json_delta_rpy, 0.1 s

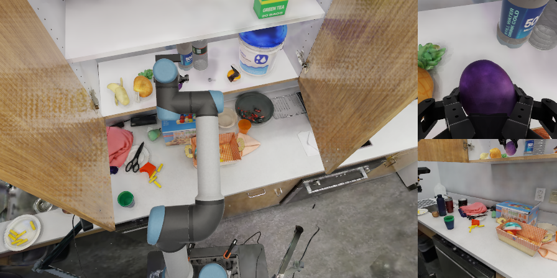R 753 -21 577, 55 -10 -83, -18 -98 0, 62. Camera 6 17 1431, 46 -12 -88, -25 -97 0

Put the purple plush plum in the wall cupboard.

{"arm": {"rotation": {"roll": -0.2, "pitch": 0.1, "yaw": -0.1}, "grip": 1.00}}
